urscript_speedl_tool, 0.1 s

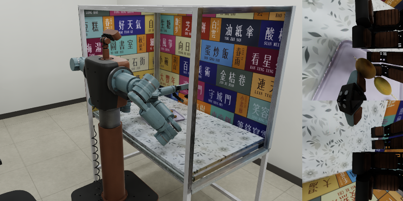R 233 590 1617, 20 97 -10, -97 18 -16, 38, tips -73 -73 108, -78 -120 115, -57 -134 113, -14 -81 62, 5 -92 52. L 3 765 1922, -12 99 -1, 36 5 93, 17, tips -66 83 98, -71 113 107, -47 118 104, -12 83 62, 8 91 52. Camera 851, 0 34 94, 100 0 0

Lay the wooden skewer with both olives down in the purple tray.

speedl(in_tool([0.000, 0.000, 0.000, 0.00, 0.00, 0.00]), a=5) # right
rq_move(184) # right
set_thumb([0.000, 0.000, 0.000]) # right
set_index([0.000, 0.000, 0.000]) # right
set_middle([0.000, 0.000, 0.000]) # right
set_ring([0.000, 0.000, 0.000]) # right
set_little([0.000, 0.000, 0.000]) # right
speedl(in_tool([0.016, 0.010, 0.159, 0.00, 0.01, -0.43]), a=5) # left
rq_move(234) # left
set_thumb([0.000, 0.000, 0.000]) # left
set_index([0.000, 0.000, 0.000]) # left
set_middle([0.000, 0.000, 0.000]) # left
set_ring([0.000, 0.000, 0.000]) # left
set_little([0.000, 0.000, 0.000]) # left
